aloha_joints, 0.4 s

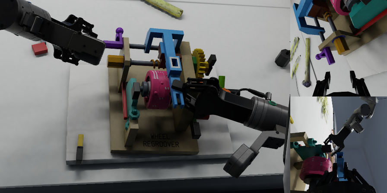R joints 55 58 -95 -102 -31 -14 -28, 407 -17 179, 39 92 -2, 7 -1 100, 12. L joints -89 48 111 -77 -18 -21 -33, 550 134 125, 30 -65 -70, -68 37 -63, 44. Camera 2 203 750, 55 -23 -81, -12 -97 19
[-1.560, 0.835, 1.937, -1.345, -0.315, -0.372, -0.573, 0.61, 0.965, 1.020, -1.655, -1.778, -0.538, -0.247, -0.494, 0.17]

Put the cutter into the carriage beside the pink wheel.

[-1.607, 0.557, 2.017, -1.021, 0.058, -0.474, -0.780, 0.65, 0.965, 1.020, -1.655, -1.778, -0.538, -0.247, -0.494, 0.00]
